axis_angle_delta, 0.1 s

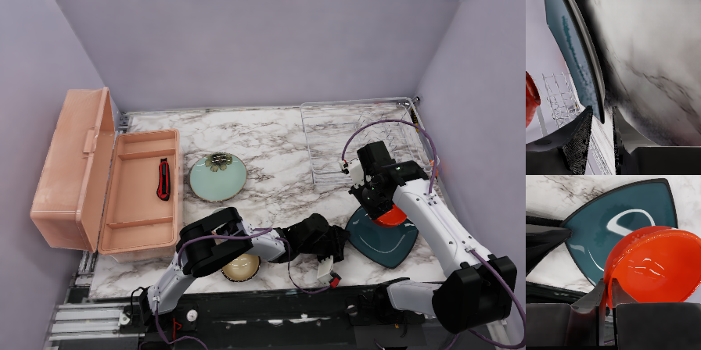R 222 -281 141, 27 -4 -96, 46 -87 17, 6. L 202 -228 26, 2 -87 -48, -1 48 -88, 21. Camera -154 17 924, 55 -1 -84, -3 -100 -1

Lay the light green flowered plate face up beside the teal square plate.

right position: -1.4 -0.8 -2.3; rotation: -0.11 -0.22 -0.97 8.8; gripper: 0.0
left position: 0.3 2.4 1.9; rotation: 0.21 -0.22 0.95 1.4; gripper: 2.2
